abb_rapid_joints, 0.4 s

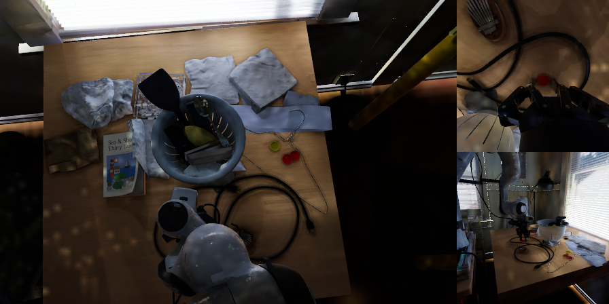R joints 6 34 6 -137 -30 171 12, 442 142 12, 1 0 -100, -48 87 0, 48. Camera 343 34 1265, 24 -4 -97, -16 -99 0
MoveAbsJ [5.8,34.2,6.3,-137.4,-30.0,171.3,12.3], vmax, fine, tool0;
g_MoveTo 47.5;

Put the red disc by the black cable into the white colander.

MoveAbsJ [5.6,33.9,6.3,-137.8,-30.0,171.5,12.1], vmax, fine, tool0;
g_MoveTo 0.0;
